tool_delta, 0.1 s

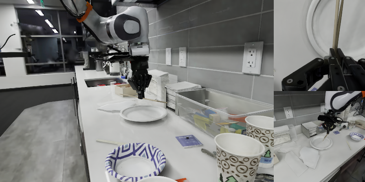R 12 185 726, 2 100 0, 67 -1 74, 9. Camera 302, -1 22 98, 100 4 0

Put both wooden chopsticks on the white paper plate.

R515556524501502482491
